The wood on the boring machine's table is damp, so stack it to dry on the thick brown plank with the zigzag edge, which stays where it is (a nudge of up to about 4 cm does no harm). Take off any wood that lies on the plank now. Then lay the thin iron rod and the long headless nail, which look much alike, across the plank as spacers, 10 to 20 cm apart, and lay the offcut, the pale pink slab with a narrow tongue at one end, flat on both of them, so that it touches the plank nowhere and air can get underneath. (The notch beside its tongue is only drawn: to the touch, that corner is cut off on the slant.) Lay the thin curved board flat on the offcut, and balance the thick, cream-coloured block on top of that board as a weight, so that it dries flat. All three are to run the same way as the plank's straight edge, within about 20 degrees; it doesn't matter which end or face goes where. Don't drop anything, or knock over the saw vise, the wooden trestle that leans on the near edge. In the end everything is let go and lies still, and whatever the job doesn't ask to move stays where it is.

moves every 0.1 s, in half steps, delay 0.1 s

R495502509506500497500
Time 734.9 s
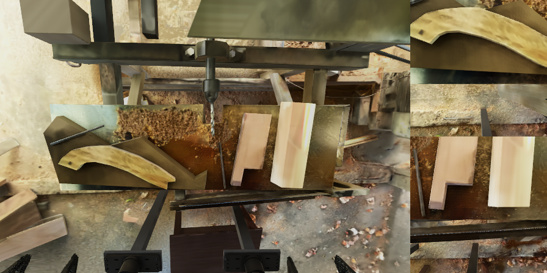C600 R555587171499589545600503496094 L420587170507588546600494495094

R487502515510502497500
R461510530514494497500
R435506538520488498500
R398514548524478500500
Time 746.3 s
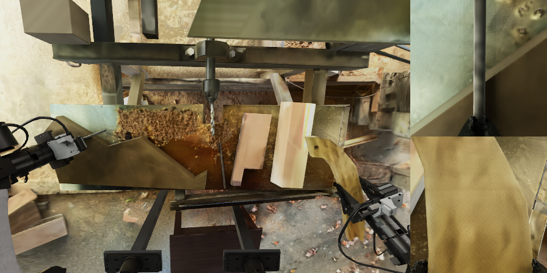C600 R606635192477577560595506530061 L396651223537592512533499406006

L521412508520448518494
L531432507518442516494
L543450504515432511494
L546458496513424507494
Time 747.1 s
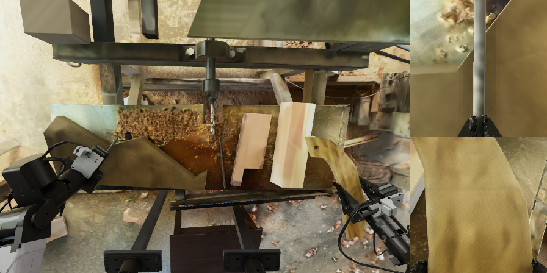C600 R606635192477577560595506530061 L418645202521596521584494446006

L579452483522396500494
L575454489524404498494
L553468505528428499494
L534482517530448499494
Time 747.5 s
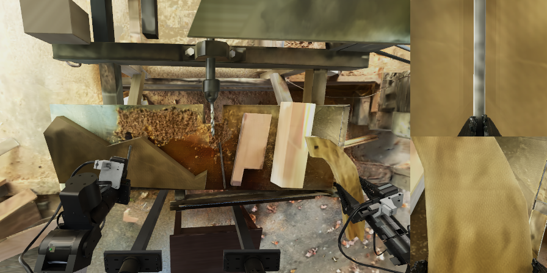C600 R606635192477577560595506530061 L437645190512596524598492483006

L511508529524468504494
L499524536521484506494
L500512542521496506494
L504508540518504504494
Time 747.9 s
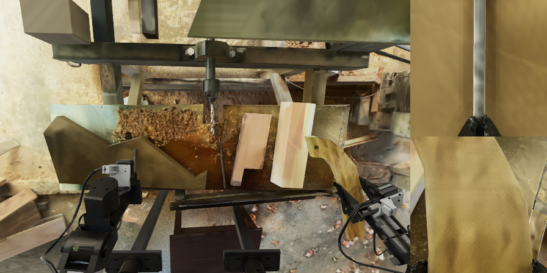C600 R606635192477577560595506530061 L440650188509596527599492494006

L503502532514504505494
L500500526513504505494
L498498524513504505494
L498498524511504507494
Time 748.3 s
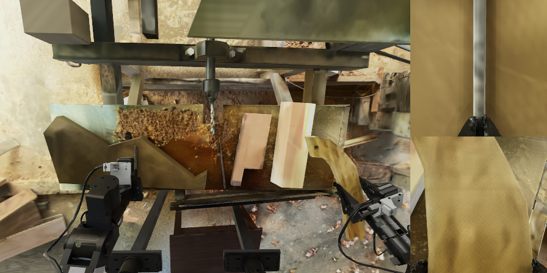C600 R606635192477577560595506530061 L440650190510595529599492494006

L498496522511504507494
L498496522511504507494
L500496520511504505494
L500494516509502505494
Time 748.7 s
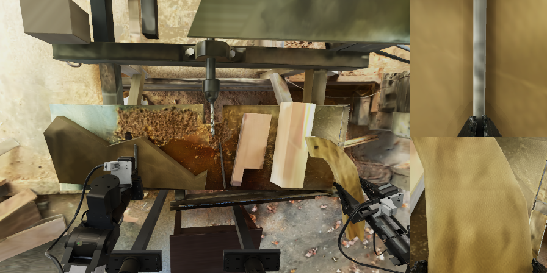C600 R606635192477577560595506530061 L440651191509595530599492493006

L497494512506502503494
L497492510
L497494508
L498494504
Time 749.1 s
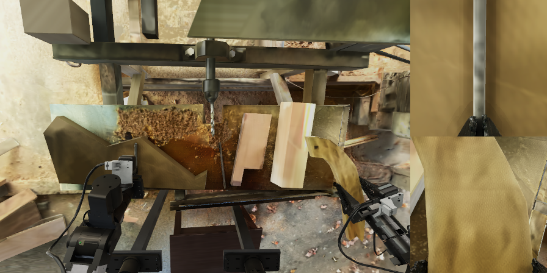C600 R606635192477577560595506530061 L440651192508594532599494491006

L498496504
L500496502
L500496502
L500496502
L500496502
L500496502
L500496502
L500496502
L500496502
L500496502
L500496502502498500540
L500496502502498500540
L500496502502498500529
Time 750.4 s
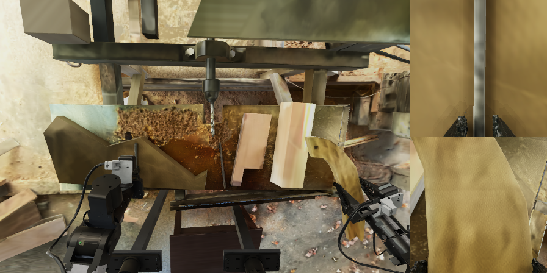C600 R605635192477577560595506530061 L440651192508594532599494491044

L500496502
L500496502
hold
hold
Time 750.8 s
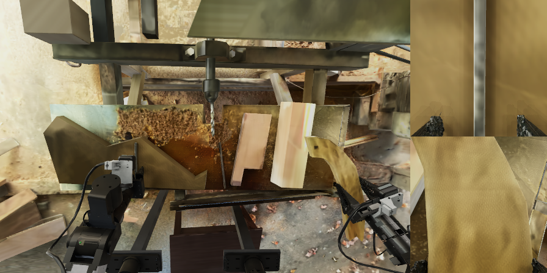C600 R605635192477577560595506530061 L440651192508594532599495491047

hold
L501474490498500500500
L500452480496500498500
L499424466494498499500
L500406452492498499500
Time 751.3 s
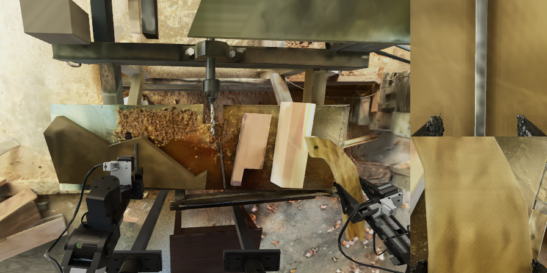C600 R605635192477577560595506530061 L440646192508594534600494492047

L503406451494496501500
L510418455494492503500
L534462477494488503500
L554502497494484501500
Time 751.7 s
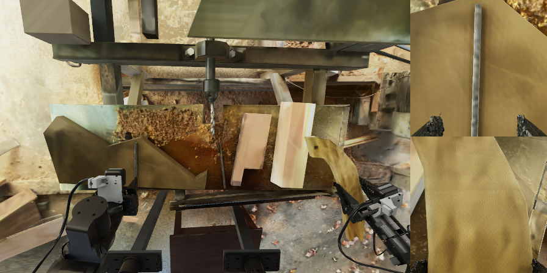C600 R605635192477577560595506530061 L442631190507592538600494495047

L591526510496482498500
L614538517496480498500
L634544512492478503500
L635544505490478505500
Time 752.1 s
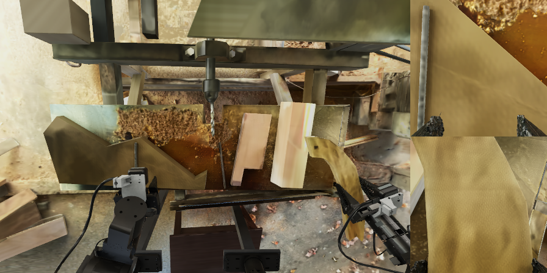C600 R605635192477577560595506530061 L461634191506593537600494498047

L633542506491476507500
L625544500489478509500
L610544500489480511500
L600544497489482513500
